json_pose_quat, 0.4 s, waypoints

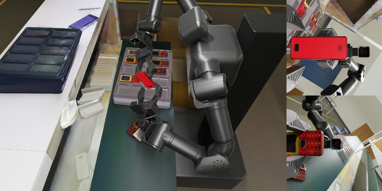R 275 30 261, -10 95 -30, 84 -8 -53, 56. L 247 43 216, -1 -100 7, -85 4 52, 80. Camera 237 817 1032, 4 -65 -76, -100 -6 0
{"right": {"position": [0.275, 0.030, 0.261], "rotation": [0.536, -0.692, -0.416, -0.249], "gripper": 0.056}, "left": {"position": [0.247, 0.043, 0.216], "rotation": [0.639, 0.595, -0.335, 0.353], "gripper": 0.080}}

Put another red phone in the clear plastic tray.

{"right": {"position": [0.277, 0.025, 0.258], "rotation": [0.521, -0.690, -0.432, -0.257], "gripper": 0.038}, "left": {"position": [0.248, 0.077, 0.212], "rotation": [0.627, 0.599, -0.347, 0.357], "gripper": 0.084}}
